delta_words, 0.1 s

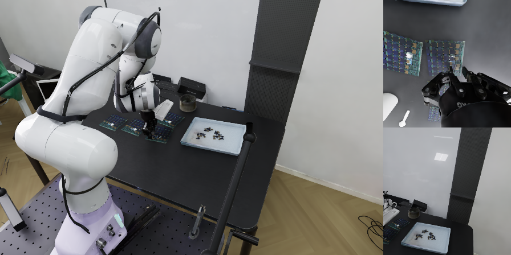R -214 839 980, -1 100 -1, -29 -1 -96, 34. Camera 862, -1 63 78, 100 1 0

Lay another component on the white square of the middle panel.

R right 3 down 9 away 6 tipaway 0 open 1
